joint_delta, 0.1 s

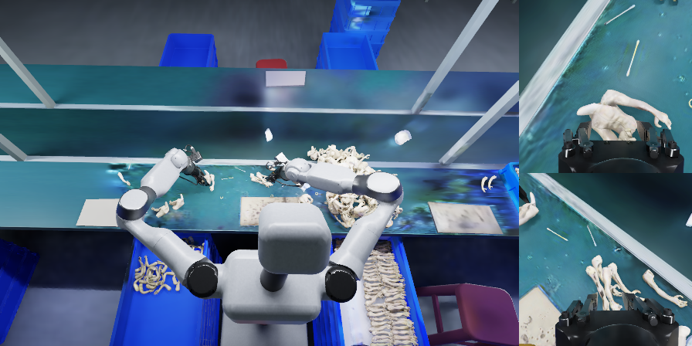R joints -135 -56 88 97 112 -33 12, 568 -4 103, 38 39 -84, 72 -69 0, 35. L joints 145 38 -89 -69 -53 25 49, 587 331 18, 18 -30 -94, -87 -50 -1, 63. Camera -167 40 1332, 52 0 -85, 2 -100 1

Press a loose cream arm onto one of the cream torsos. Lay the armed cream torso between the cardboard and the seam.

R497496499495498504498501 L498501503500498499499525
